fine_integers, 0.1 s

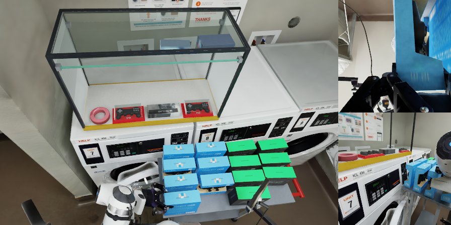R 241 -101 -20, 1 -87 -49, 100 4 -5, 56. Camera 4 -12 1028, 58 -8 -81, -5 -100 7
24126,-10105,-1992,15241,16331,-9517,5643

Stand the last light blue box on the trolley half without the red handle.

24829,-9758,-1535,15440,16373,-8710,1594
